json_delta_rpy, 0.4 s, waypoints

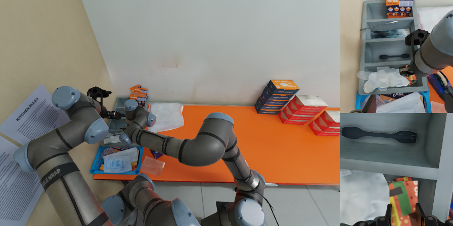R 465 314 106, -1 13 -99, 14 -98 -13, 35. L 374 361 409, 46 -3 -89, -2 -100 2, 88. Camera -80 46 975, 66 1 -75, 2 -100 0

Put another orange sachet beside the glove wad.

{"right": {"position": {"x": -8.8, "y": 2.2, "z": -29.1}, "rotation": {"roll": -5.8, "pitch": -0.7, "yaw": 8.2}, "grip": 0.00}}
